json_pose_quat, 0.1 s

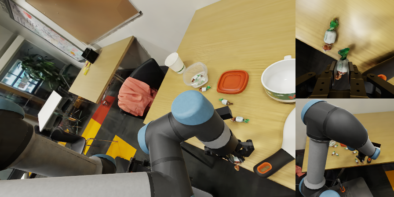R 313 -370 55, -17 -4 -99, 28 -96 -1, 18. Camera 241 -516 585, 36 71 -60, 27 -70 -67
{"arm": {"position": [0.313, -0.370, 0.055], "rotation": [0.008, 0.986, 0.143, -0.085], "gripper": 0.018}}

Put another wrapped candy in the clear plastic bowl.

{"arm": {"position": [0.314, -0.371, 0.058], "rotation": [0.011, 0.986, 0.143, -0.084], "gripper": 0.000}}
